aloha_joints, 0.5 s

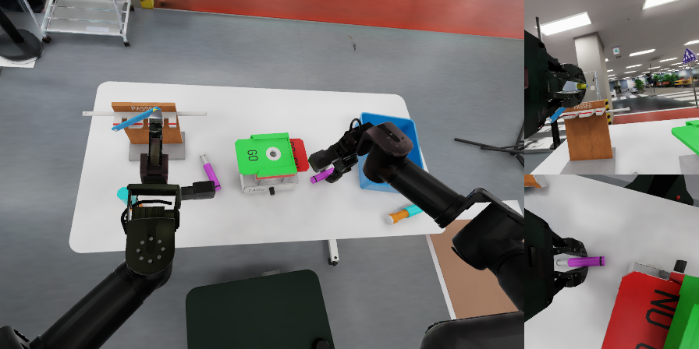R joints -44 -29 56 -68 38 11 76, 496 -226 14, 0 0 -100, 95 31 0, 24. L joints -17 55 -50 -111 -46 45 11, 586 281 269, 100 -5 0, 1 16 -99, 14. Camera 176 188 850, 37 -21 -91, -16 -97 16
[-0.297, 0.958, -0.877, -1.940, -0.796, 0.789, 0.191, 0.15, -0.770, -0.515, 0.979, -1.181, 0.662, 0.199, 1.331, 0.25]

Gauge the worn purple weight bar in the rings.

[-0.143, 1.069, -0.565, -2.033, -0.308, 0.558, 0.349, 0.00, -0.770, -0.515, 0.979, -1.181, 0.662, 0.199, 1.331, 0.00]
